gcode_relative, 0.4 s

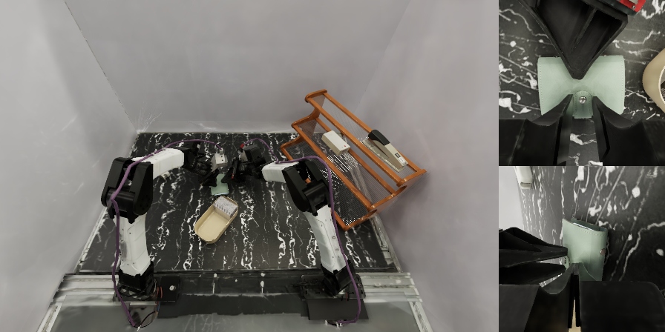R 425 78 34, 25 82 -51, 14 -55 -82, 0. L 407 116 43, 10 -67 -74, -98 -20 5, 21. Camera -110 -20 812, 62 -2 -79, -1 -100 1

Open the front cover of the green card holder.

T1 G91 G1 X0.4 Y-0.4 Z0.4 A0.0 B0.0 C-0.3 S0.0
T2 G91 G1 X-2.0 Y-1.0 Z-0.2 A0.0 B0.5 C-0.3 S7.9
